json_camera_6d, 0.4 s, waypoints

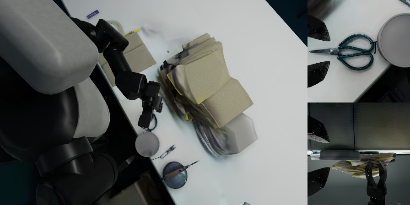R -104 285 828, 76 -63 14, 0 -22 -98, 54. L -9 35 844, -1 29 96, -96 -28 7, 44. Camera 883, 0 -21 -98
{"right": {"position": [-0.104, 0.285, 0.828], "rotation": [-0.651, -0.741, 0.166, 0.001, -0.219, -0.976], "gripper": 0.054}, "left": {"position": [-0.009, 0.035, 0.844], "rotation": [-0.288, 0.916, -0.278, -0.957, -0.280, 0.070], "gripper": 0.044}}

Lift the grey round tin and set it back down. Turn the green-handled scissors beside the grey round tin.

{"right": {"position": [-0.074, 0.260, 0.833], "rotation": [-0.647, -0.744, 0.167, -0.001, -0.219, -0.976], "gripper": 0.049}, "left": {"position": [-0.011, 0.041, 0.879], "rotation": [-0.286, 0.918, -0.274, -0.958, -0.281, 0.060], "gripper": 0.039}}
